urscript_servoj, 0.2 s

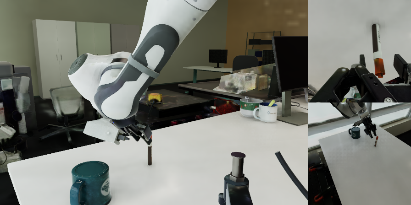R joints 32 49 -16 -85 -35 121 117, 696 104 107, 15 -62 -77, 97 26 -2, 49. Camera 12 531 408, 80 -56 -21, -57 -82 0
servoj([0.5646, 0.8477, -0.2713, -1.4900, -0.6172, 2.1164, 2.0439])
rq_move(110)

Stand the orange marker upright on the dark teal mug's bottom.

servoj([0.5385, 0.8909, -0.2831, -1.4982, -0.6349, 2.1943, 2.0595])
rq_move(109)
